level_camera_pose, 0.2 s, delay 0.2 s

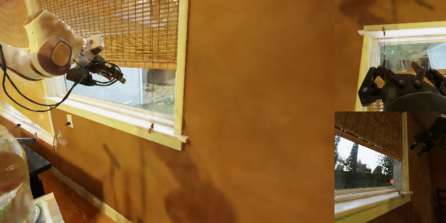R -220 97 739, 43 58 69, -82 -7 57, 89. Camera 376, 1 31 95, 100 -2 0
R445524435543558569418493557089

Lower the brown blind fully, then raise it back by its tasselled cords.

R449522436549547574417499555089
